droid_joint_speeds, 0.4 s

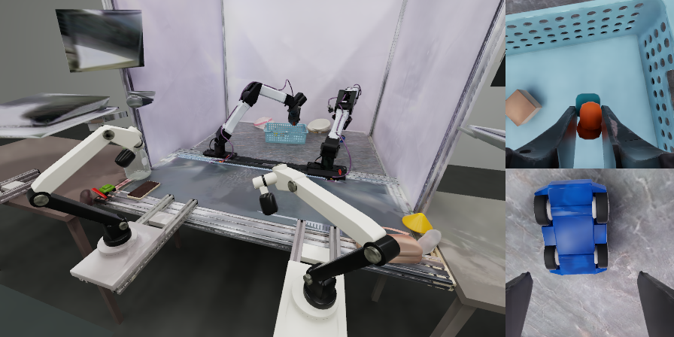R joints -13 143 142 -86 -19 -79, 478 -390 80, 12 32 -94, 92 -39 -2, 83. L joints -50 130 109 -28 -39 -35, 431 -70 108, 81 0 -59, 0 -100 0, 18. Camera -1119 -234 550, 85 25 -46, 29 -96 0

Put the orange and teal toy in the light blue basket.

[0.00, 0.00, 0.00, 0.00, 0.00, 0.00, 0.00, 0.00, 0.07, 0.03, 0.02, -0.01, 0.01, 1.00]
